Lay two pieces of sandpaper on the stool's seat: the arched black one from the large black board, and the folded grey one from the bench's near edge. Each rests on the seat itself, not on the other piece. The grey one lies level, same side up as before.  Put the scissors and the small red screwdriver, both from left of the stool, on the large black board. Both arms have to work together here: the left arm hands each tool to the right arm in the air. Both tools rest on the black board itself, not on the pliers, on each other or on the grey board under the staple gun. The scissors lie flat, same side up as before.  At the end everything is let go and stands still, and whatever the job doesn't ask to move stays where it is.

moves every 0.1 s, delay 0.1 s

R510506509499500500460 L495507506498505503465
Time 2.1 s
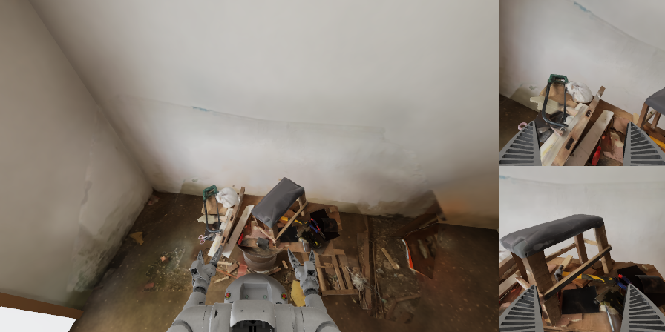C547 R567789351503540592600503495119e542742193 L440787358502539592594467512119e447743194

R520513519497500500460 L489514512495511506465
R517510519498500500460 L494510514496510504483e458531520
R516508521499500500465 L495509516497510504500e452526522
R520512522498499500474e520539530 L490515515495513507500
R516509519498499500493e519531526 L494512513496511505500
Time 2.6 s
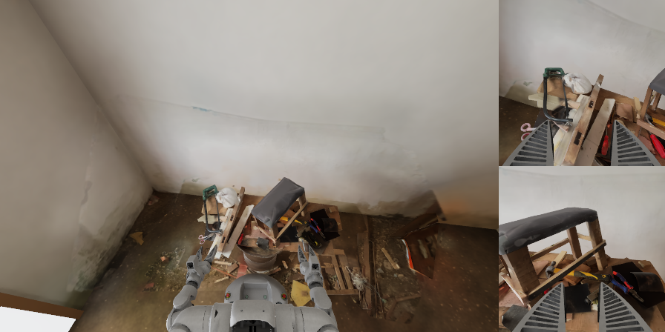C547 R577795358504544590600502495043e545757203 L434793362512546588597476500082e433754202

R516509521498499500500 L494510515497510505500
R520512523498500500500 L490514515495512506500
R516509520498500500500 L491512513496510505500
R516509520 L491511514496510505500
R521512523498499500500 L489515514495512506500
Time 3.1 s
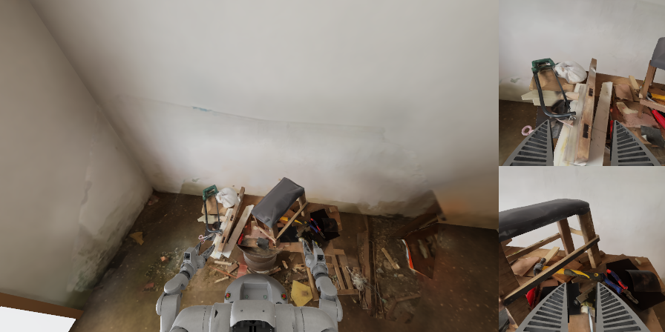C547 R586801367503547588600502495039e554770217 L431800368523554581597485483082e413760216

R517510519 L489511512496510506500e459490526
R517508520498500500500 L488512513496510506500e459485527
R521512522497500500500 L487515514495512507500
R518509519 L489510514496510506500
R518509520498499500500 L489510514496510506500
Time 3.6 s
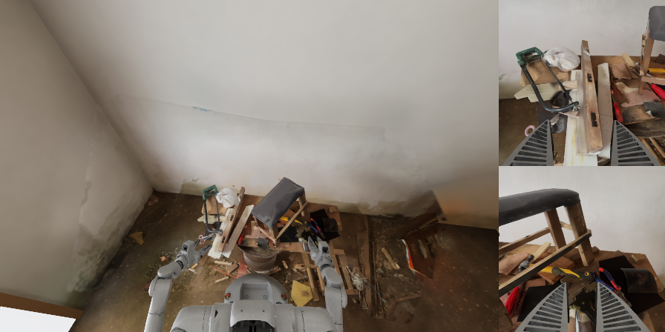C547 R596808376503551586600502495039e563778230 L426808374531563571594492466082e393755231

R521512522497499500500 L487514515495512507500
R518508519 L487510514497510506500
R518508519498500500500 L487509515497510506500
R522512522497500500500 L487513515496512507500
R519508519 L486508514497509506500
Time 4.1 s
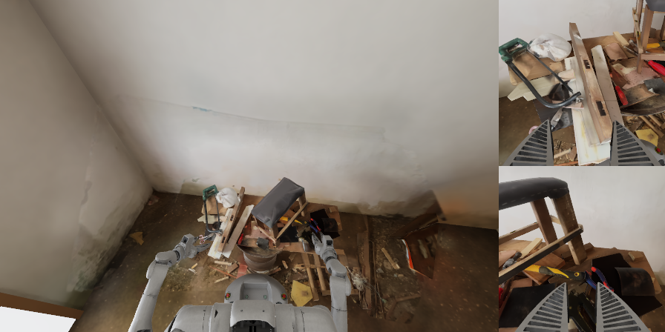C547 R605814385503556583600502496039e571781242 L422815379537572559586497449082e381746247

R519508520498500499500 L486508515497510506500
R522511522497500499500 L485513516496512507500
R518508519 L485507516497509507500
R519509519498500500500 L483507519497509507500
R521512523498499500500 L482514520496512507500
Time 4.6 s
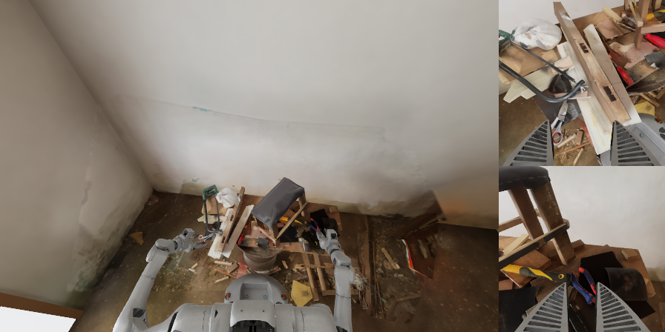C547 R615819393503559581600501495039e578781253 L417822384539579548577501436082e375736262

R519508520498499499500 L481506522499509506500
R519508520 L481501525499509506500
R521512523498500500500 L485511520496512507500
R518510520 L483500525500509506500
R518509521498500499500 L487497528501509505500
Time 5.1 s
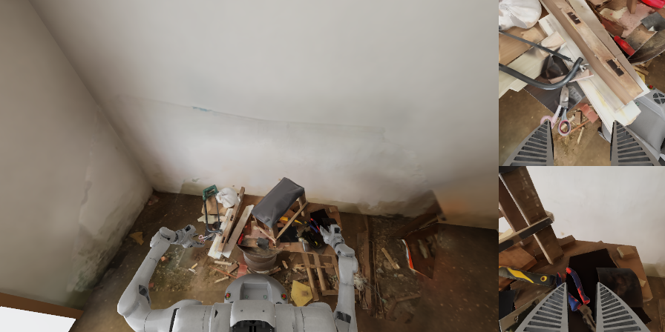C547 R625827403503563578600501496039e585779266 L410834389537588530562501421082e376730284

R518515523 L490511518497511506500
R517510520499500499500 L494503520498509504500
R514513519498500499500 L496502521499509503500
R514517520 L496510516497511505500
R513514519499500500500 L498509514498509504500e513494533
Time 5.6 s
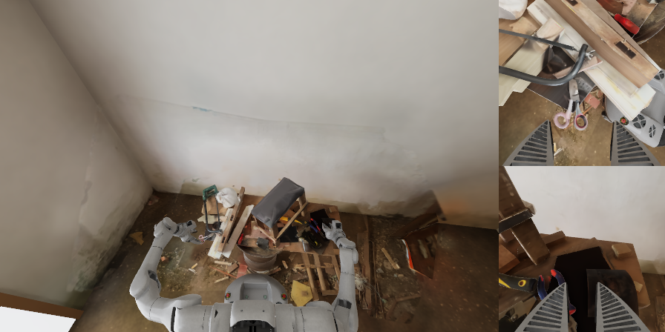C547 R633836411503566575600500496039e589777277 L405841394532593518547501412082e380732299

R508511515 L501508514500504501500e509493523
R504509512 L496507515
R502508509 L500510510
R501507507 L501512506
R500506506 L500510504
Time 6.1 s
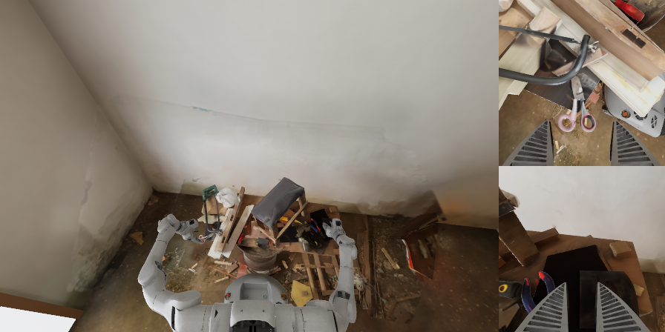C547 R636842417503567574600500495039e589775284 L405847398531594515542501409082e385732308

R500505505 L500508504
R499504504 L500506503e502495507
R499503504 L500506503e502494507
R499503504 L496500507
R499503504 L498502505
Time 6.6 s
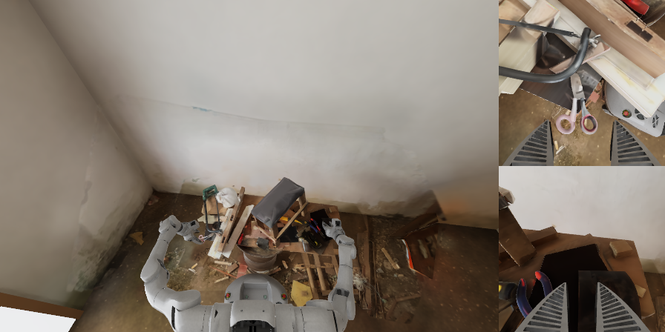C547 R637844418503567574600500495039e588774286 L405852398531594515542500409082e387732311

R499503504 L501504503
R499502503 L501503502
R498500502 L500501502
R498500501
R498500501
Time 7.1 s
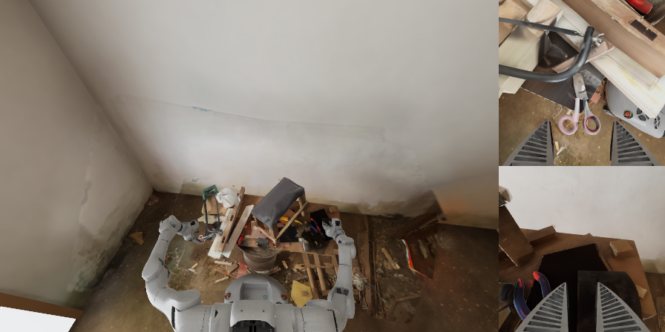C547 R637846419503567575600500495039e588774288 L405853399532594515542501409082e388733313

hold
R498499501
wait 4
R500502501 L501502500
R500504502 L501504501
R501505503 L501504501
R501504502 L501503501
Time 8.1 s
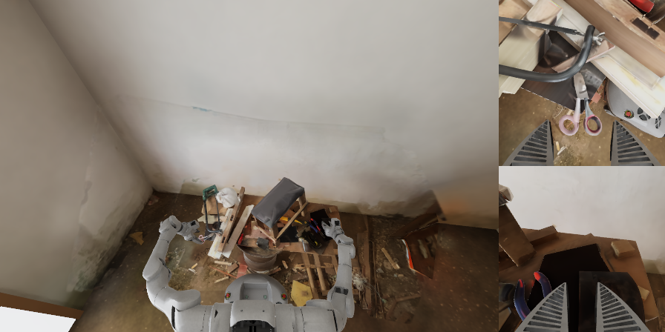C547 R636846420503567575600500496039e588774288 L405854399531594515542501409082e389733313

R501504502 L500503500
R500505502 L500504500
R500505503 L501504501
R501504502 L501503501e500495503
R501504502 L501503501e500495503
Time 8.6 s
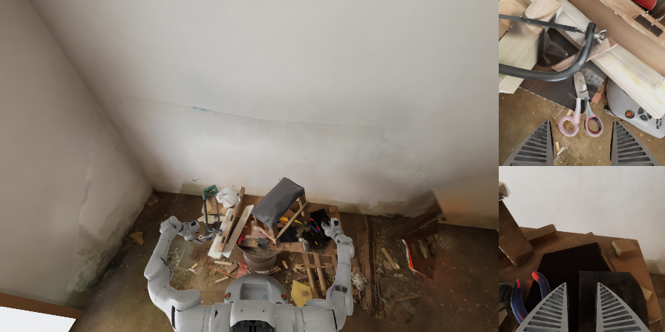C547 R636848421503566575600500496039e587773290 L405856399531594515541501409082e390734314

R501505502 L499500504
R501506502 L500502503501499500500
R501505502 L502503501
R500504502 L503504499
R500504502 L503505499
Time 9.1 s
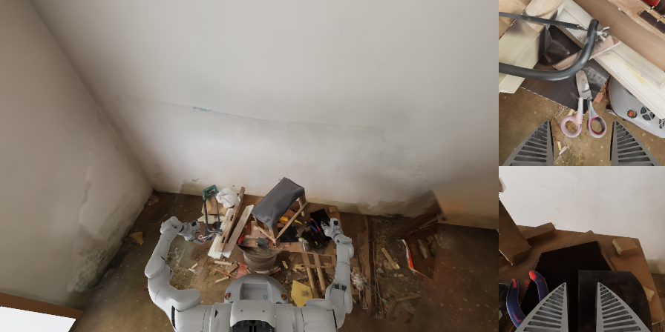C547 R637851422503566575600500496039e587773292 L405857401530594516542502409082e390733315

R500505502 L502505498
R501505502 L502504499
R501505502 L501504499e502497505
R501505502 L501505499e502497505
R500505502 L499500505
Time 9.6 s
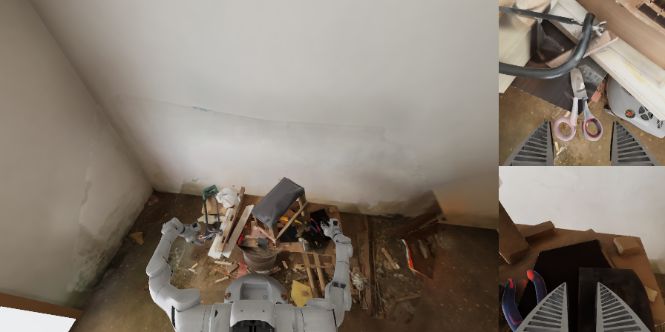C547 R637853423503566575600500496039e586772294 L406860399531594515541501409082e392734317

R500504502 L501501503
R500504502 L503503501
R501504502 L502504501
R501504502 L502504501
R501502501 L501504501
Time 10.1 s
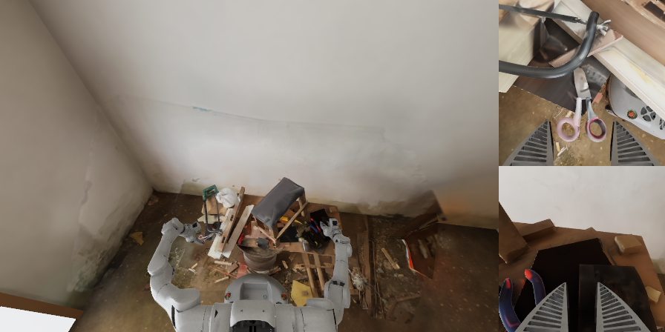C547 R637855424503567575600500496039e586772296 L406862400531594516542502409082e393734318

L501503500
L501503500
L501503500
L500503500
L500502500
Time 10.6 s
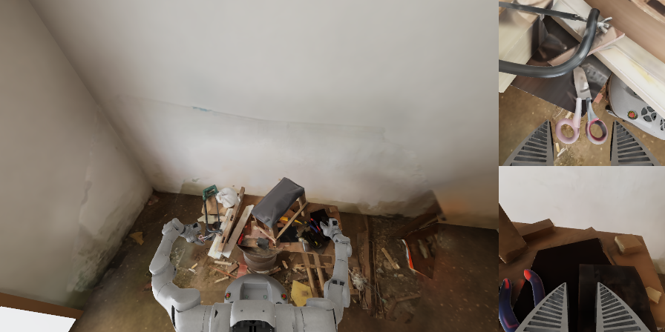C547 R637855424503566575600500496039e586771297 L406863400531594516542502409082e394735319

L500503500
L500503500
hold
hold
hold
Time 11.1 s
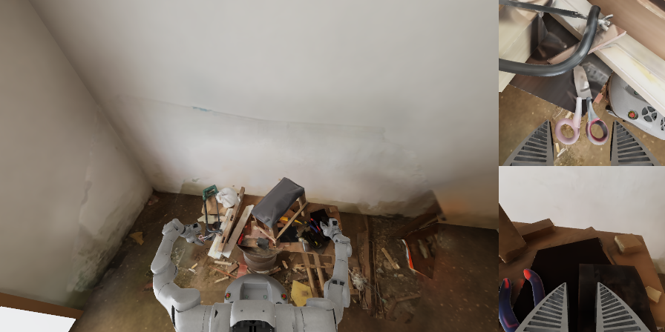C547 R637855424503567575600500496039e586771297 L406864400531594516542502409082e395735320

hold
R500500500500500500461 L500500500500500500473
R500500500500500500461 L500500500500500500473
R500500500500500500481 L500500500500500500484
R500500500500500500493 L500500500500500500484
R500500500500500500493 L500500500500500500484
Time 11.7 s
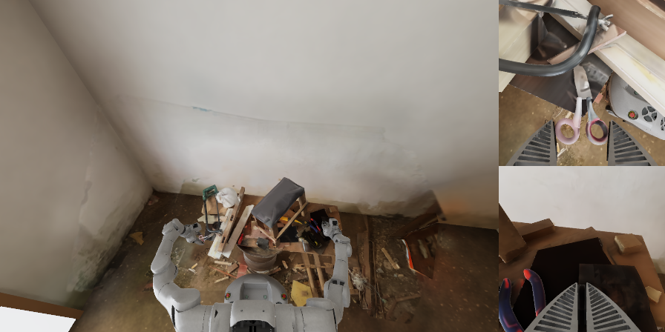C547 R637855424503567575600500496008e586771296 L406864400531594516542502409073e395735319

R500500500500500500493
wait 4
R500492499 L498500494
R500485498 L496499489
R501476494 L493499482
R502471492 L491498479
R502467492 L490494477
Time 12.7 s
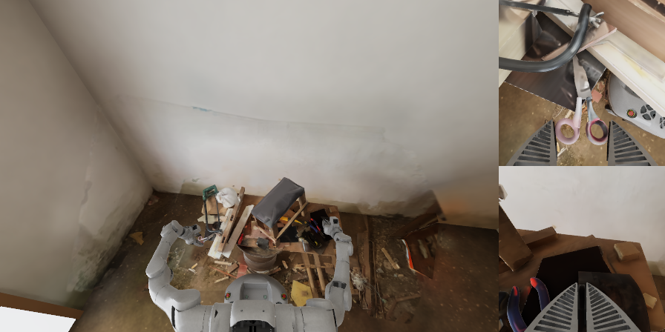C547 R636847424503566575600500496008e587772294 L405863397531594516541502409073e390734315

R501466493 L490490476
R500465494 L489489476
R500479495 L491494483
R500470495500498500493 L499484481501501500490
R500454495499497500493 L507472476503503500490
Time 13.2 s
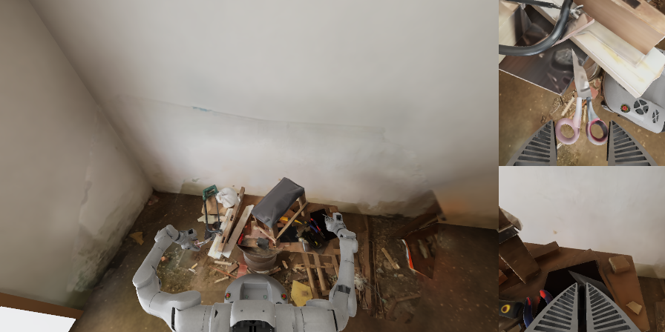C547 R636831422503566575600500496008e591772289 L402858388531594517541503409073e382728304

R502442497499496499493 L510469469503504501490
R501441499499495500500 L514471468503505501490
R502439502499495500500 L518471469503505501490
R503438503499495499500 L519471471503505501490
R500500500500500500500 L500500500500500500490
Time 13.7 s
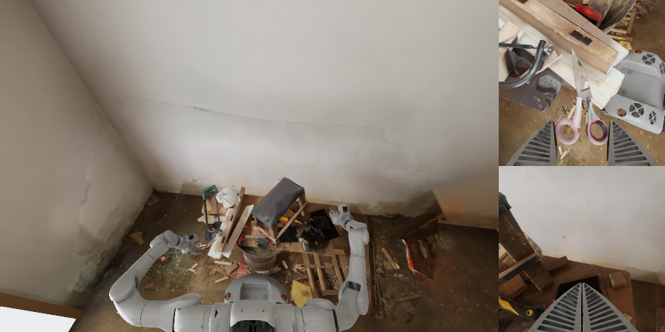C547 R635805422496568573600501505000e601764291 L411841378533591523533511406073e374714291

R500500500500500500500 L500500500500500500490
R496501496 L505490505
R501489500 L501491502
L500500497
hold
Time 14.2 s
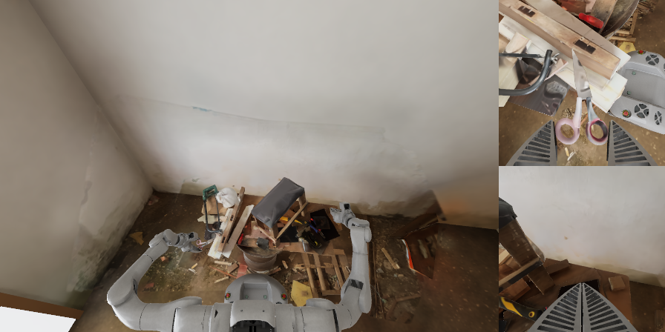C547 R636802422496568573600500506000e603762292 L411839379533591524532514406073e374713288

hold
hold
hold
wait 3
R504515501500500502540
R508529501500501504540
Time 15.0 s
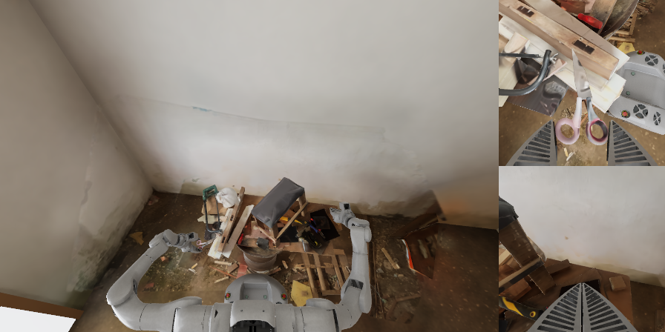C547 R636802422495568573600501506006e603762293 L411839379533591524532513406073e374713288

R510536501500501505528
R509538501500500505506
R509537502500500505500
R510534503501501504500
R509534504501501504500
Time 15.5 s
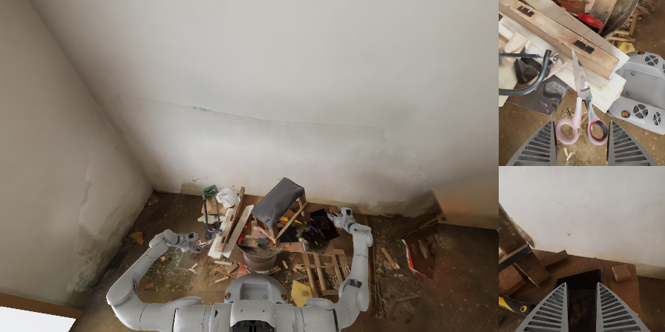C547 R640820422490567573599510505038e601763294 L411839379533591524532513406073e374713288

R506536504500501503500
R505531505501501503500
R502519505
R501516504
R501516504
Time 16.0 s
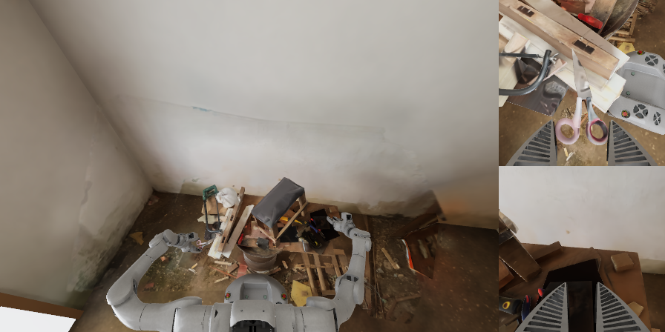C547 R643835423488566574599514504038e598762300 L411839379533591524532513406073e374713288

R500516504
R500512504
R499509504
R499508503
R499506503
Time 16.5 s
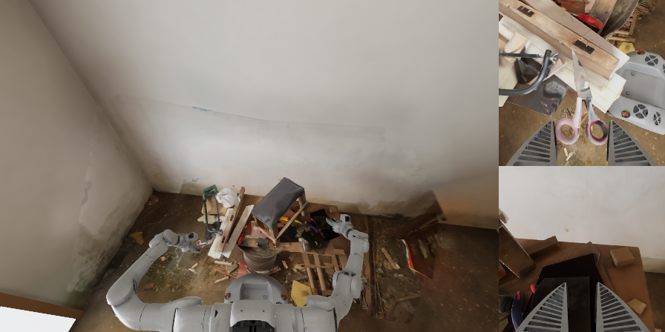C547 R644841424488566574599515504038e596760305 L411839379533591524532513406073e374713288

R499506502
R499505502
R499505502
R499505502
R499504502
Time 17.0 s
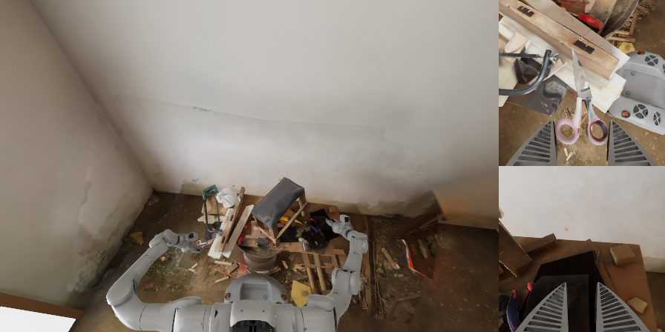C547 R644844424488566574599515504038e595759308 L411839379533591524532513406073e374713288

R499501502
R498500502
R498501501
hold
hold
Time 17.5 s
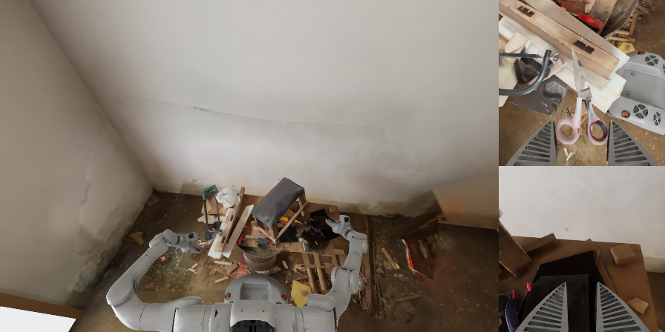C547 R644845425488566574599515504038e595758309 L411839379533591524532513406073e374713288

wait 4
R500502501500500499500
R500504501500501498500
R500505501500502497500
R500506499
R500507498499502499500
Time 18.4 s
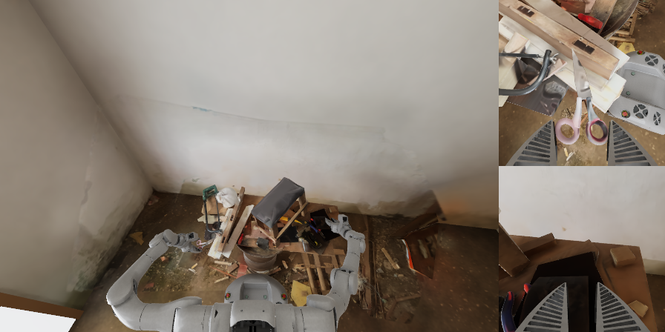C547 R643846426490566574599511503038e594760307 L411839379533591524532513406073e374713288

R501506499500502498500
R499506499500502497500
R500506498
R500506499499502499500
R501506499500502498500
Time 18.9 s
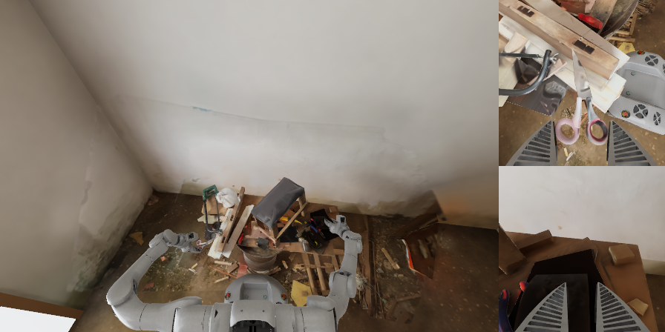C547 R643848426495567574600507501038e592763305 L411839379533591524532513406073e374713288

R500506500500502498500
R500506498
R501505499
R502506499
R501505501
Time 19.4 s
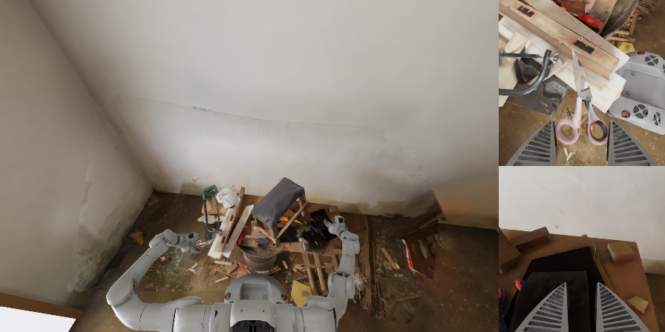C547 R643850426497567574600505499038e591764304 L411839379533591524532513406073e374713288

R500502502
R500503501
R500504501
R499505501
R499503502
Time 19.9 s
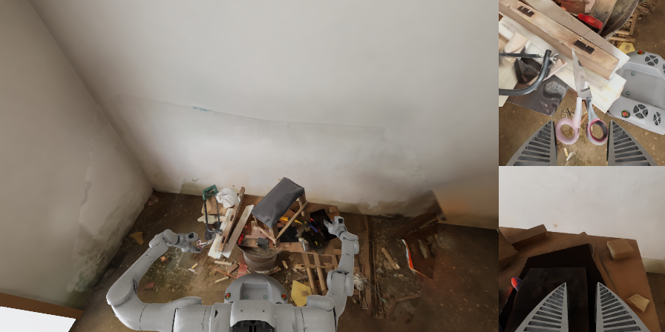C547 R643853426498567574600505498038e590763307 L411839379533591524532513406073e374713288

R500503502
R500504502
R499504502e498496506
R499503502e498496507
R506502501
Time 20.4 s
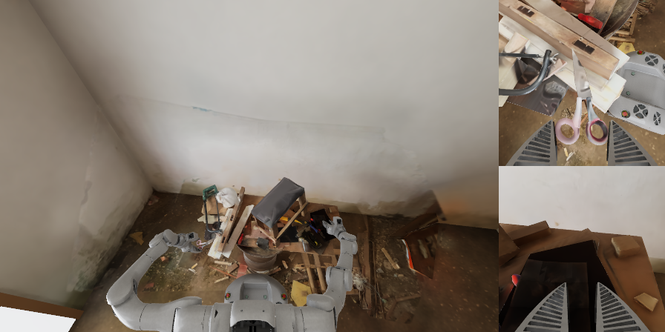C547 R642856427497567574600505499038e589760310 L411839379533591524532513406073e374713288

R504500502
R501498502e498500501
Re499504496
R505499499
R503499500
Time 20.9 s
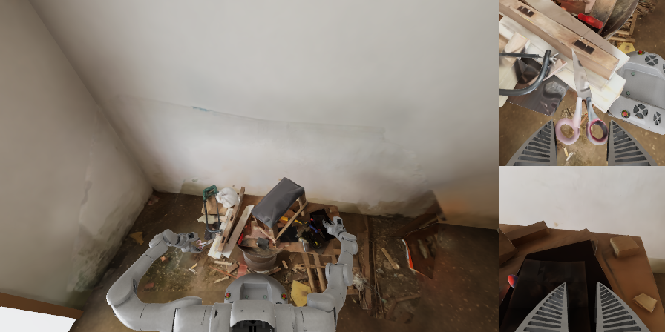C547 R642856427497567574600505499039e589758313 L411839379533591524532513406073e374713288

R502499500e498503498
hold
R501502498
R501502498
R500502498
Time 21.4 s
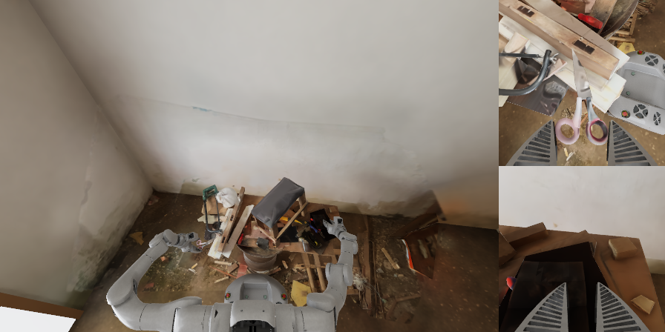C547 R643856428498567575600505499039e590758313 L411839379533591524532513406073e374713288

R500501499
hold
hold
hold
R500500500500500499461e501504494
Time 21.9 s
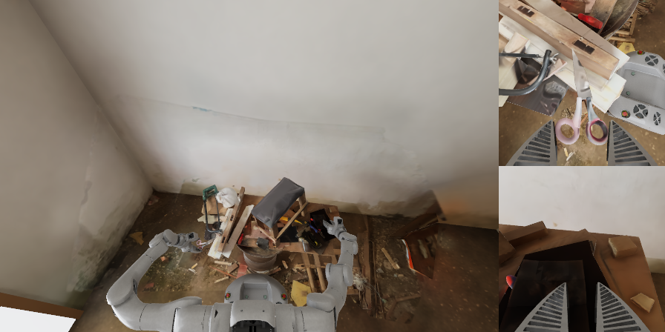C547 R643856427498567574600505499039e590758313 L411839379533591524532513406073e374713288

R500500500500500499461e501504494
R501501499500500500481
R498500500500500500493
R498499502500500500493e501502497
R500501499500500500493e501500499
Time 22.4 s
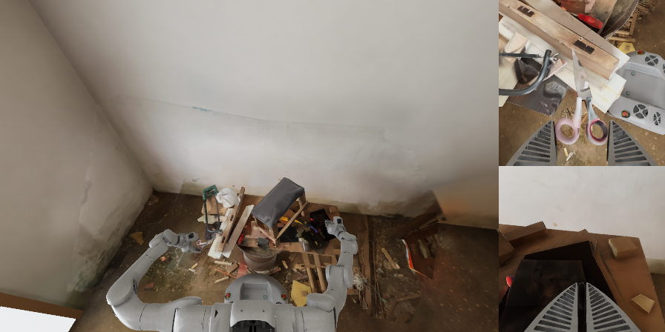C547 R642856428498567574600505499008e590759312 L411839379533591524532513406073e374713288

R504499499
hold
R498501500
hold
R499499501
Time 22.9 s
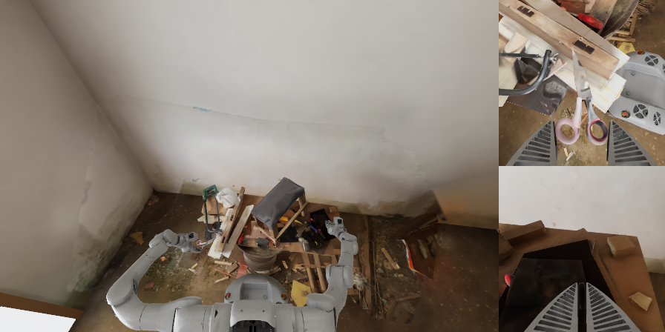C547 R643856427499567574600504498008e590759311 L411839379533591524532513406073e374713288

R498499501
hold
hold
hold
hold
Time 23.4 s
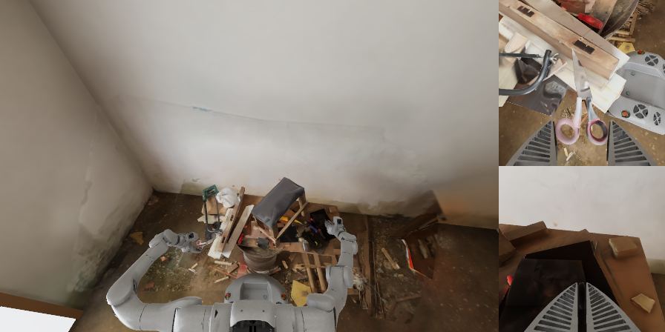C547 R642856428498567574600504499008e590760310 L411839379533591524532513406073e374712287

R499493500 L507493492502502500490
R498486499 L514487484503505500490
R497484495 L520498464501507501490
R496485494 L524505455499508501490
R494477495 L527505457500508501490e496512465
